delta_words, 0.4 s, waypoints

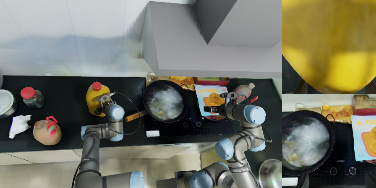R 535 865 406, -6 87 49, 100 2 8, 88. L -94 1129 490, -31 82 48, 84 0 55, 88. Camera 1292, 13 87 47, 99 -14 0

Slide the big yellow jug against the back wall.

L left 13 up 5 away 25 ccw 3
